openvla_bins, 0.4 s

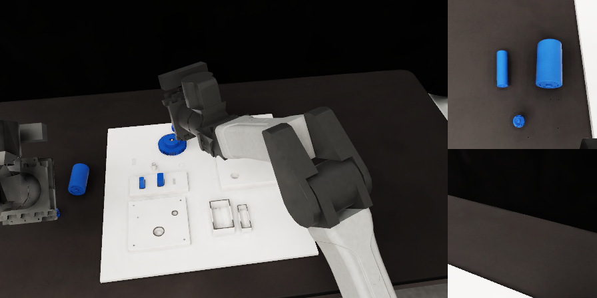R -100 -54 977, -47 -29 83, 86 -36 36, 13. L -314 116 773, -9 9 99, 99 -9 10, 32. Camera 706, 0 -70 -71

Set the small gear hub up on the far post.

126 125 132 106 137 117 0 128 128 128 128 128 128 111
